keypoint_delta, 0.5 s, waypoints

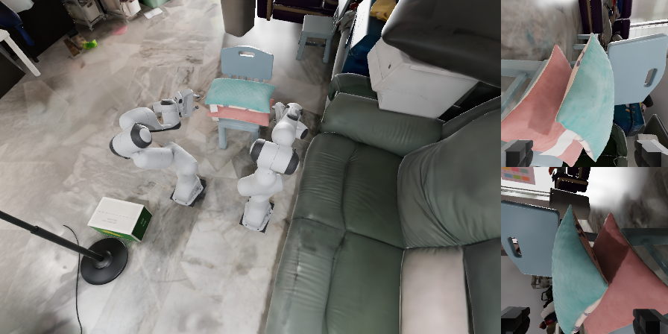R 153 1235 1144, -54 27 80, 15 96 -22, 78. L -350 1236 1248, 85 24 47, 21 -97 12, 77. Camera 1689, 0 85 52, 100 0 0

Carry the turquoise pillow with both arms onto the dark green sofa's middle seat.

R476551543504470496490475514 L534547525495464496515478508
